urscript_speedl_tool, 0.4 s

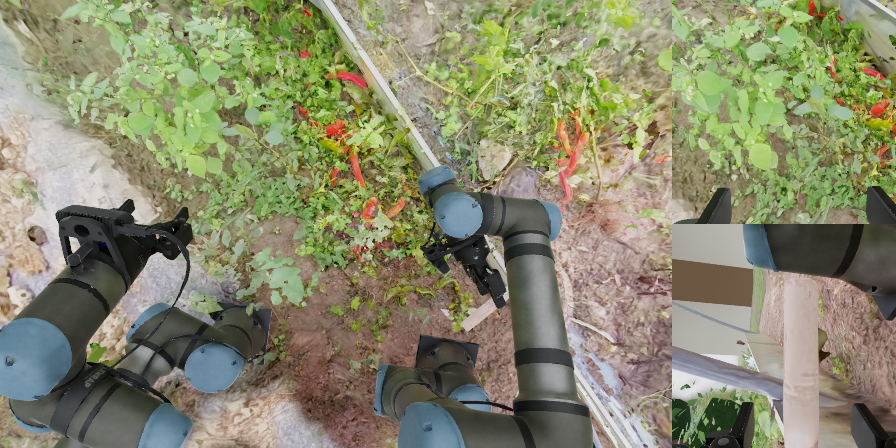R 322 875 -255, 46 20 -87, -17 98 13, 66. L -314 641 -40, 7 87 49, 99 0 -14, 87. Camera 1092, -3 99 -10, 100 3 0

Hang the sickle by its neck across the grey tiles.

speedl(in_tool([0.005, -0.060, -0.195, 0.00, 0.00, 0.00]), a=5) # right
rq_move(63) # right
speedl(in_tool([0.000, 0.000, 0.000, 0.00, 0.00, 0.00]), a=5) # left
rq_move(1) # left
